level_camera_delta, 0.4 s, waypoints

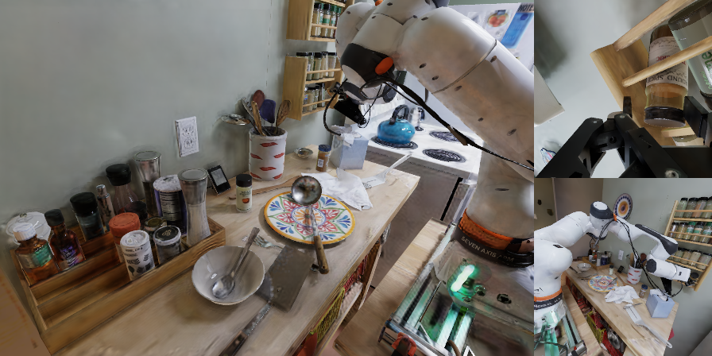R 326 182 1219, -27 18 95, -86 -48 -15, 54. Camera 459, 2 46 89, 100 -5 0

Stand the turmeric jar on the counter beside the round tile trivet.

R492489508501498503501
